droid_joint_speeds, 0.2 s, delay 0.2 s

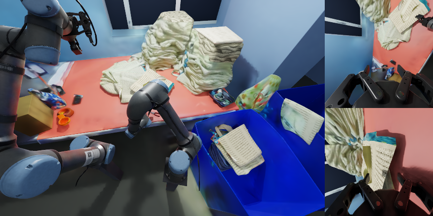R joints -29 -134 -119 23 33 141, 592 31 56, 90 -9 -43, -41 16 -90, 87. L joints -94 -62 -79 -85 118 63, 336 274 694, 64 42 -64, -54 -35 -76, 87. Camera -233 -245 980, 62 10 -78, 16 -99 0

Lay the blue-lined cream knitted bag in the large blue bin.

[-0.11, -0.06, 0.14, 0.05, 0.08, -0.15, 0.00, 0.00, 0.00, 0.00, 0.00, 0.00, 0.00, 0.00]
